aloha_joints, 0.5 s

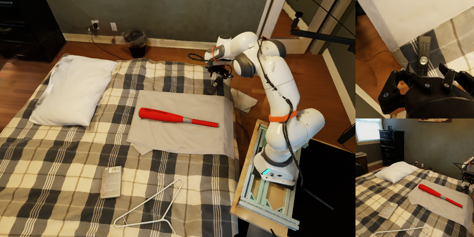R joints -37 52 -15 -88 18 137 38, 452 -527 88, 0 2 -100, 99 -15 -1, 87. Camera 231 620 1187, 24 -53 -81, -91 -42 0
[-0.640, 0.914, -0.265, -1.530, 0.319, 2.388, 0.664, 1.00]

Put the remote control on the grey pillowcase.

[-0.652, 1.059, -0.256, -1.433, 0.342, 2.452, 0.680, 1.00]
